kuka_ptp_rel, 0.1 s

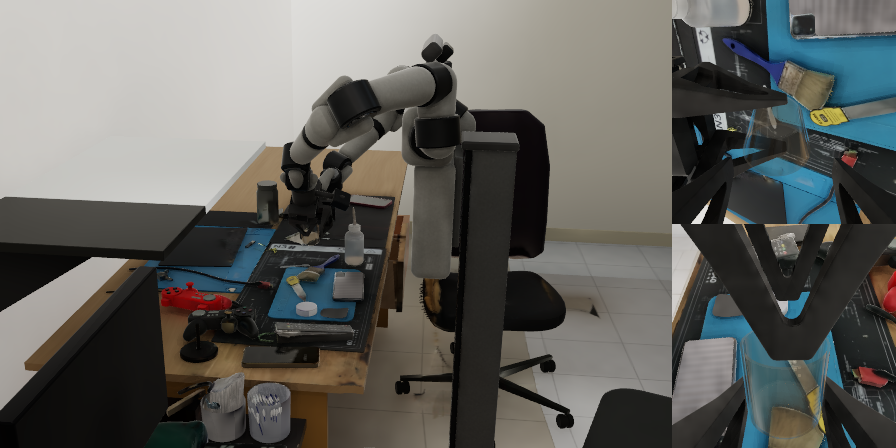R joints -33 73 -68 -128 26 -3 -33, 288 -21 124, 0 86 -51, 100 0 0, 45. L joints -86 52 -100 -117 -33 -25 -24, 290 14 169, 2 -49 -87, -1 87 -49, 63. Camera -39 1790 824, 13 -93 -34, -99 -14 0

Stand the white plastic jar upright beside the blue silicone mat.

R: GRIP(24.8)
L: PTP_REL {A1 0.66, A2 -0.83, A3 -0.11, A4 0.30, A5 -0.35, A6 1.05, A7 -0.07}
L: GRIP(64.5)
